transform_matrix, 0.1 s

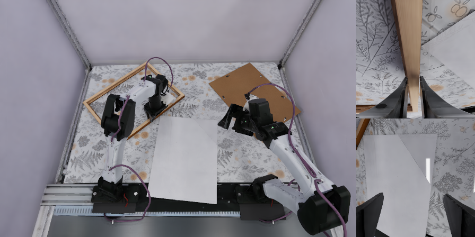R 256 -179 159, 60 37 -71, -2 -88 -48, 87. L 369 176 21, -3 3 -100, -75 -67 0, 15. Camera -158 19 959, 49 2 -87, 1 -100 -2
right matrix: 0.798 -0.022 0.603 0.256 -0.304 -0.878 0.370 -0.179 0.521 -0.478 -0.707 0.159; gripper: 0.087
left matrix: 0.666 -0.745 -0.029 0.369 -0.745 -0.667 0.025 0.176 -0.038 0.005 -0.999 0.021; gripper: 0.015

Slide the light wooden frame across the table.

left matrix: 0.749 -0.662 -0.005 0.388 -0.662 -0.749 0.014 0.184 -0.013 -0.007 -1.000 0.029; gripper: 0.000
